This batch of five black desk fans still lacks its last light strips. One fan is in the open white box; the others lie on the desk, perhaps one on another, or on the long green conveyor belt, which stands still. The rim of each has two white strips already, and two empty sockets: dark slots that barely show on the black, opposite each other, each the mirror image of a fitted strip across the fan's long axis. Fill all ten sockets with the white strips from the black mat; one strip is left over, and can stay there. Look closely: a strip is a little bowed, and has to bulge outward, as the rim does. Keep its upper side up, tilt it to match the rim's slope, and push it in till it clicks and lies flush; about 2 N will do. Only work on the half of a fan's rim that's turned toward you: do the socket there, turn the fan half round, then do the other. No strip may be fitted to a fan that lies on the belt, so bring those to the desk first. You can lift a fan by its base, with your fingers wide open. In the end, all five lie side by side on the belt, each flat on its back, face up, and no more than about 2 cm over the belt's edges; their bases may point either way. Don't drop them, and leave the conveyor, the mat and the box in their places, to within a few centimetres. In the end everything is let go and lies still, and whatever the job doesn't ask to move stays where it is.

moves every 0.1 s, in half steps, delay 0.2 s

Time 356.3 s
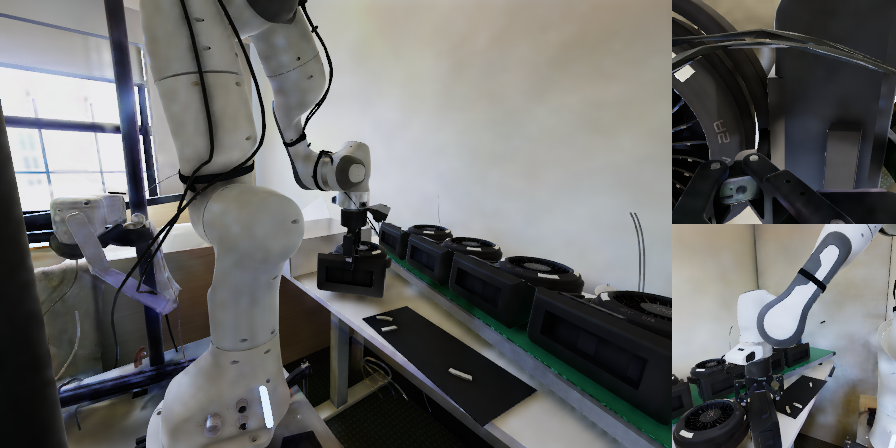C511 R509569442500600501474501404078e457435361

R506506506500502496490
R505504504
R504504503
R503504501500504496490
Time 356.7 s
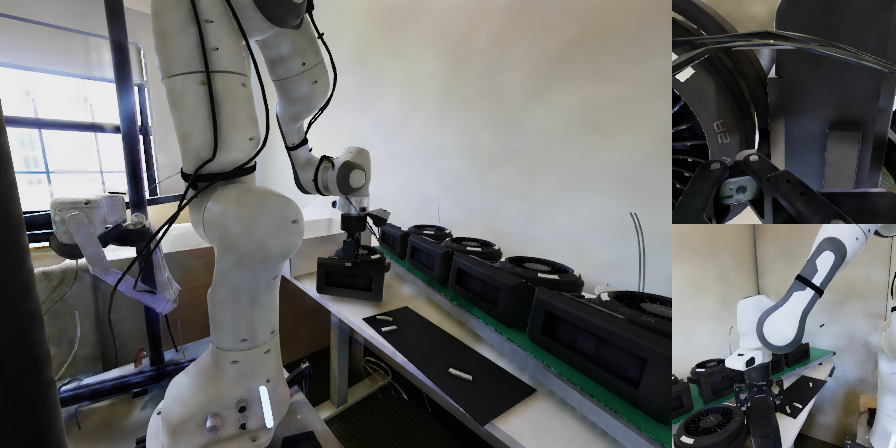C511 R509572441498600500474500403078e459436362

R501504497
R499506494
R501506493
R501506493
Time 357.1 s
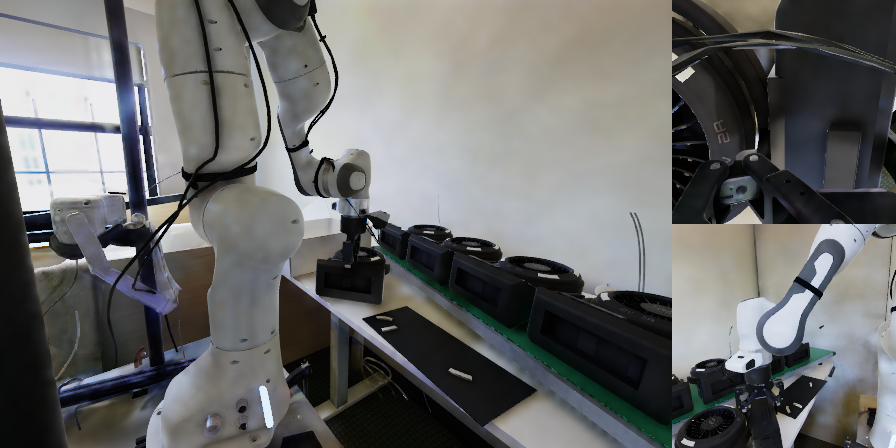C511 R509573441498600500474500404078e459436363

R501504493
R501504493
R501504493
R501504493
R500502491
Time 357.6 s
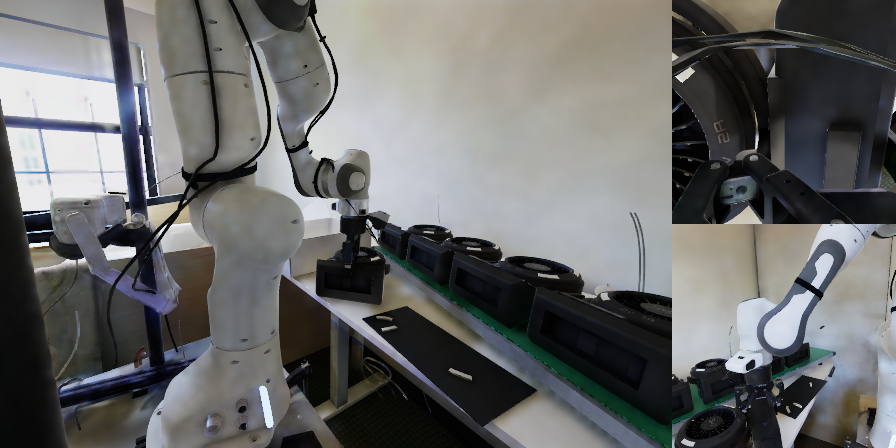C511 R509573441499600500473500404078e459436363

R500502491
R501500493
R501500493
R500500496500500500514
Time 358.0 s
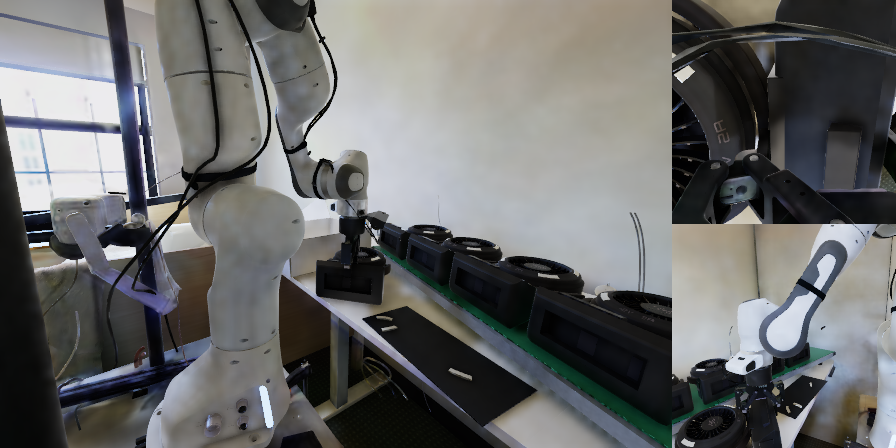C511 R509573441500600500472500404078e459436363

R497500499500500500508
R497488499500500500508
R496476502
R498448501
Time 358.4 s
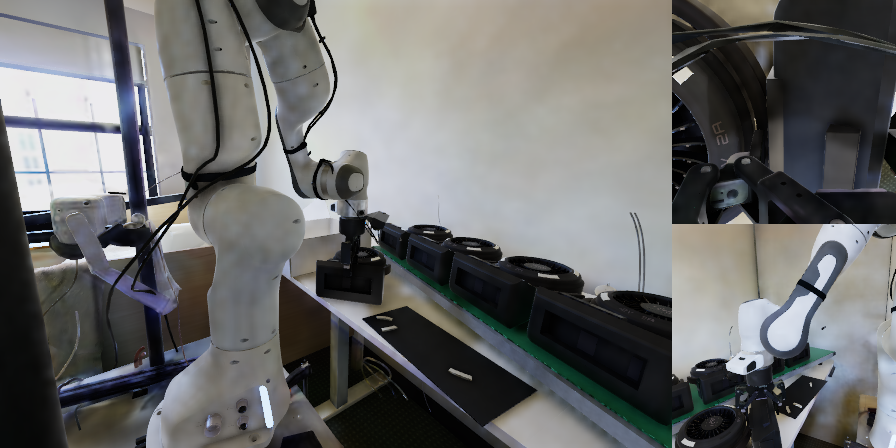C511 R509574441500600500472501404087e459436362

R498424496
R510408476496500502500
R523398463497502504500
R546412433500506504460
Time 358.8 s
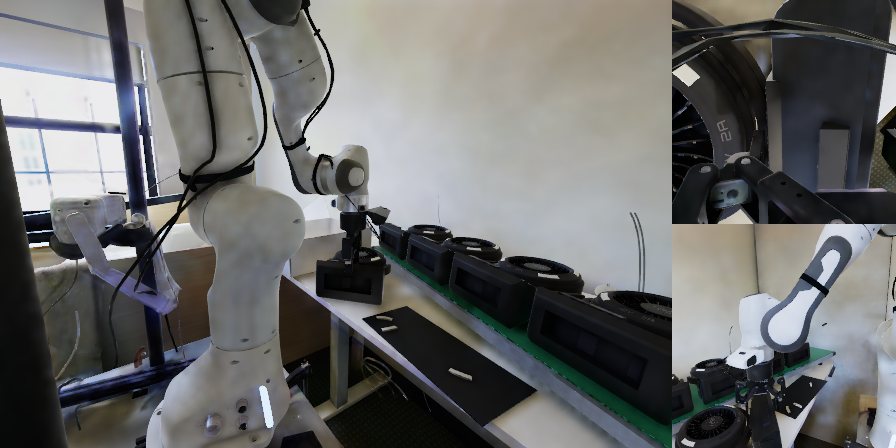C511 R510567439502600500470501404086e455435358

R566430408500508504460
R581456384500508504460
R588478364497508504460
R586500356497508504460
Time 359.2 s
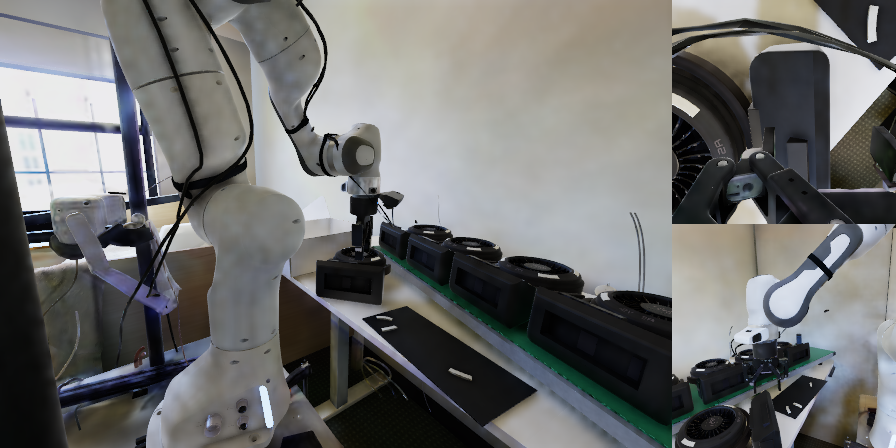C511 R520556428502600501463502407062e449436350

R583512354497510504470
R577524355497508504481
R576534357499508503491
R572542359501508502500
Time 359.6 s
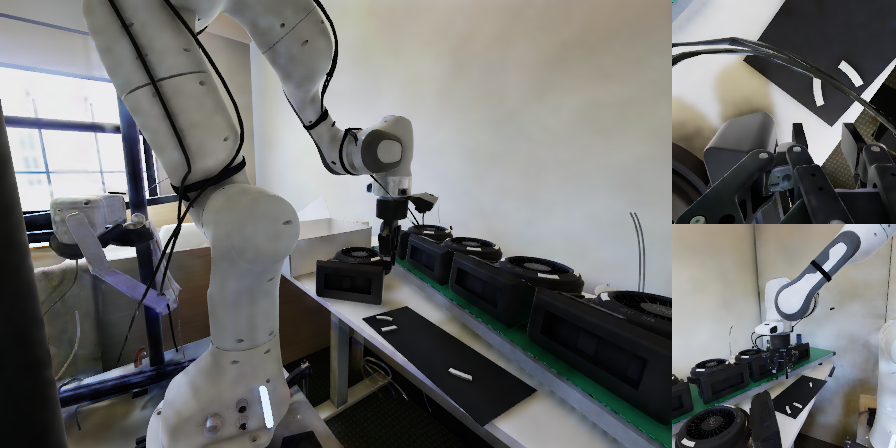C511 R534558406501600500455500411023e448436346

R572550359501508502500
R570556356499508503500
R569560354499508503500
R563564364497508504500
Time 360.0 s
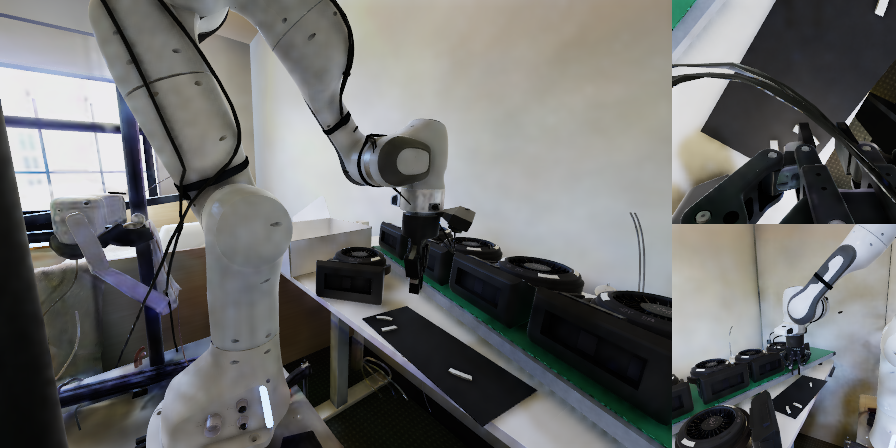C511 R544564384501600501448502414023e451436346

R559568373497508504500
R548574399
R543578423497500504500
R534574453
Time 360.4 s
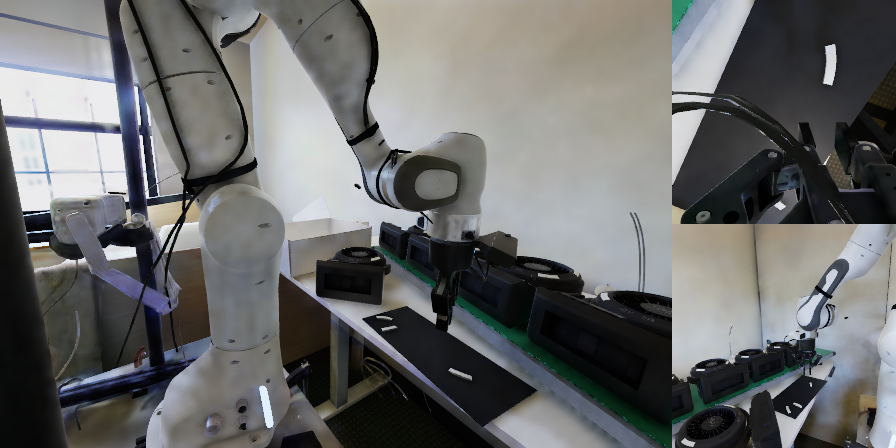C511 R551573365502600501442502419023e460435348

R527568474
R524552490
R522540495
R521524498
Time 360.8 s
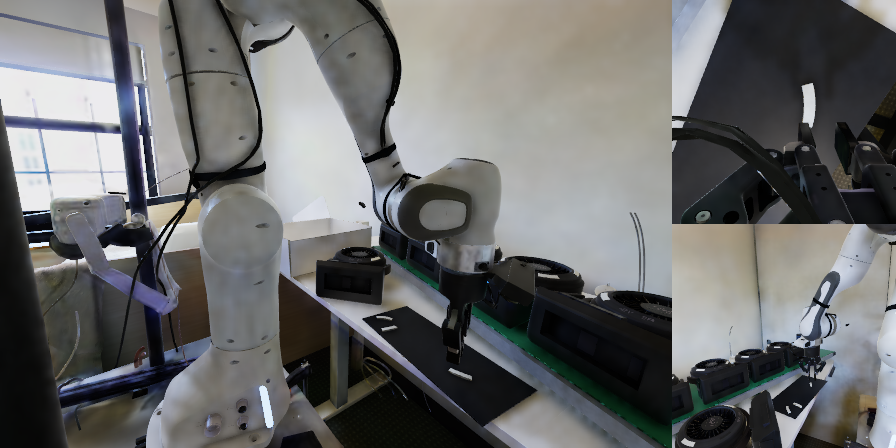C511 R552583359501600500441501419023e470436351

R521512500
R520504503
R518502504
R518502504
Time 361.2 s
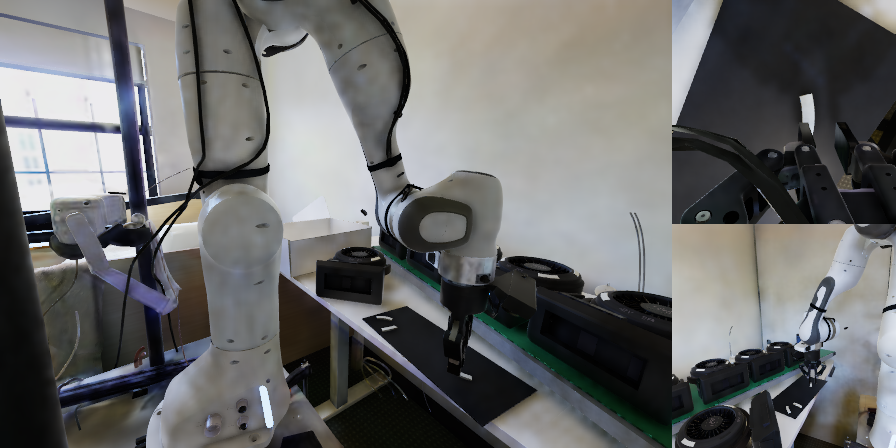C511 R553586358501600499441500419023e474437353

R516502505
R514502504
R508502502
R502502504
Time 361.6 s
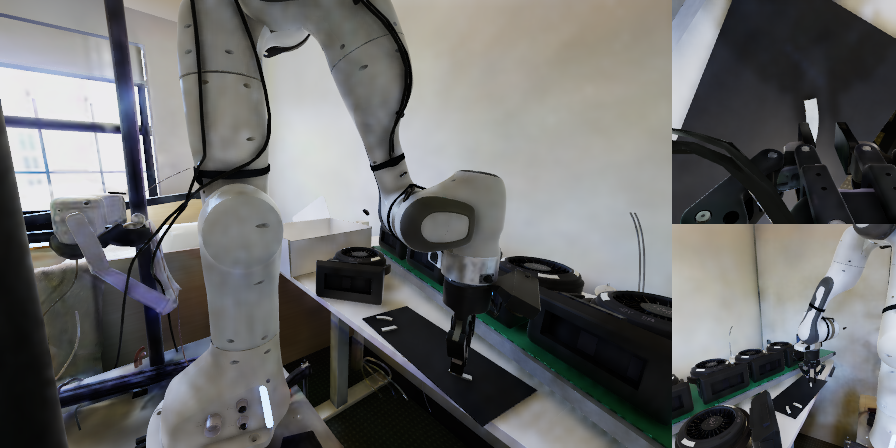C511 R555586358501600500442501418023e475437353

hold
hold
R497498499
R497498499
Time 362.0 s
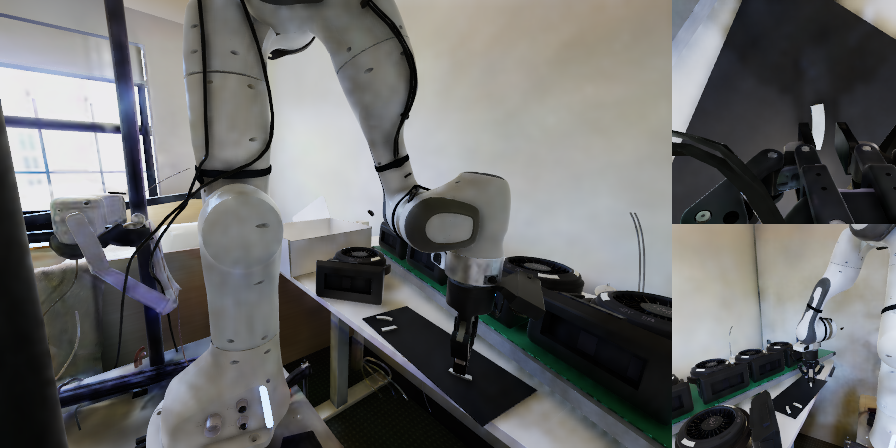C511 R556587359500600500443500418023e477437354

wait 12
R499502498
R497506499
R497510499
R497514499
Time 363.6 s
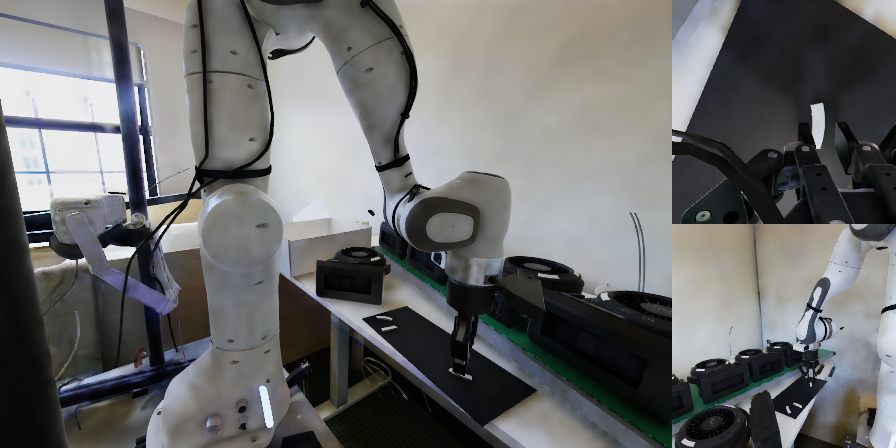C511 R556587359500600500443500418023e477437354

R497518499
R499520498
R500522500
R502522499
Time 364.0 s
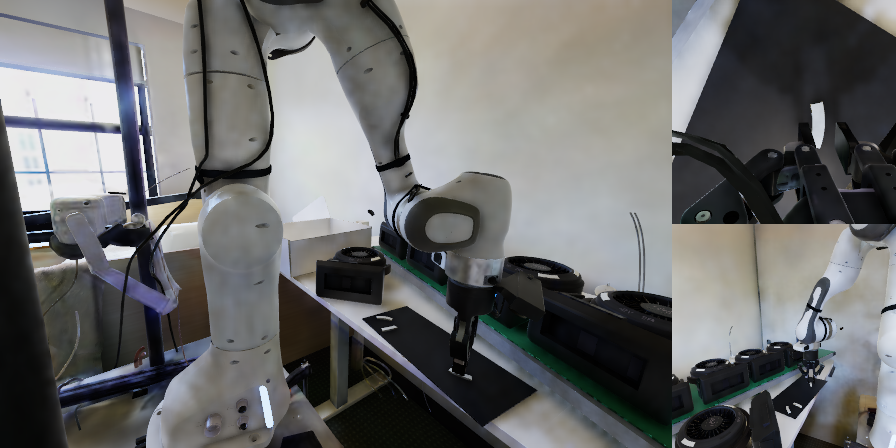C511 R555587359500600501442501418023e477437354

R502520499
R504518500
R504516500
R506516499
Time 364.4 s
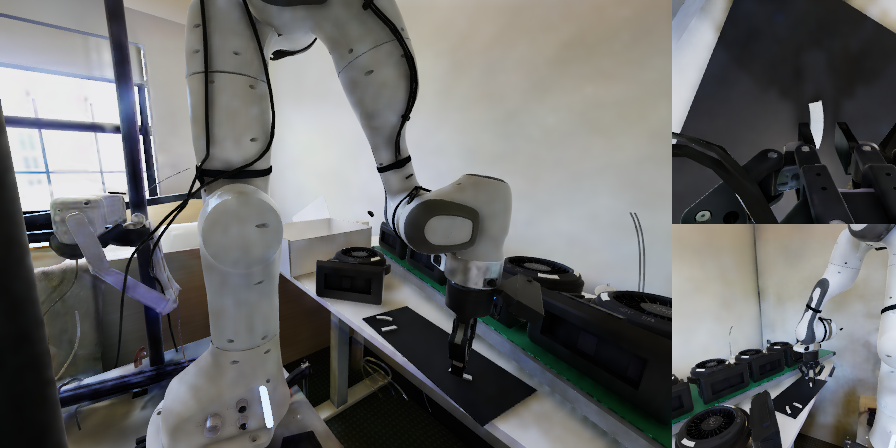C511 R555588359499600501442500418023e478437354

R506514499
R504514500
R502510499
R501506502
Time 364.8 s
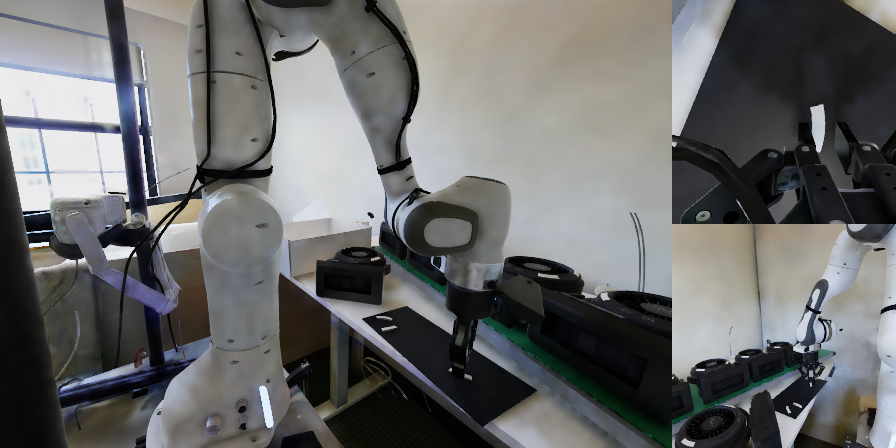C511 R555589359500600501443500418023e479438355

hold
hold
hold
hold
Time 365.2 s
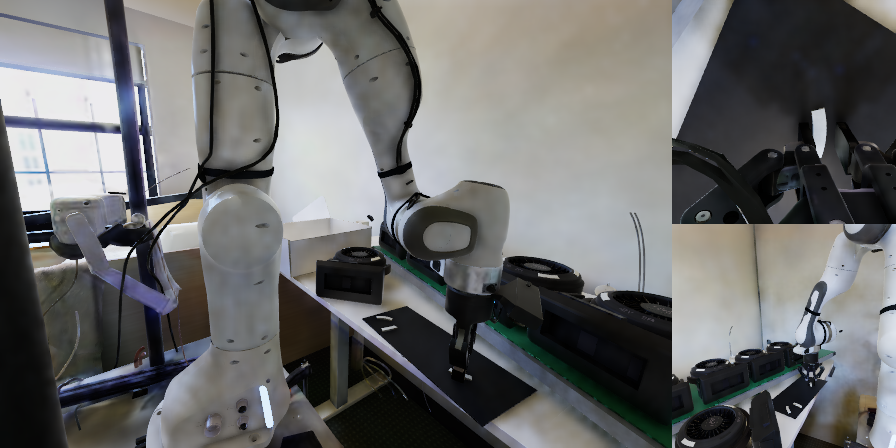C511 R555590359500600500443500418023e480438355

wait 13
R497500499500502500477
R497500499500502500477
R497500499500502500481
R497500499500502500489
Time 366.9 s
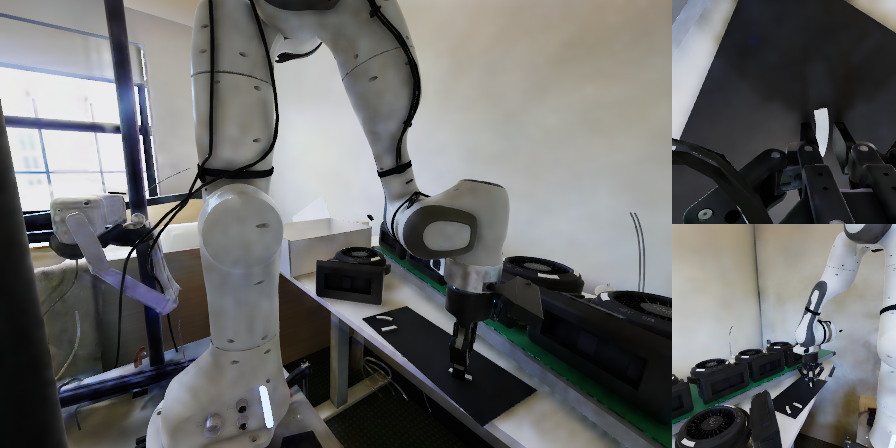C511 R556590359500600500443500418011e480438355

R497500499500502500490
R497500499500502500490
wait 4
R497486499
R498472501
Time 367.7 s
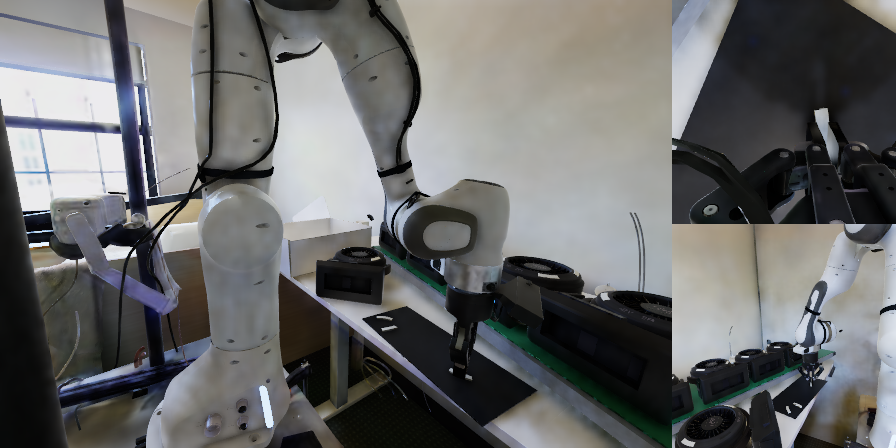C511 R556590359500600500442500418010e479438355

R499446512
R501424522498502501490
R504402550497506499490
R510388574499508498490
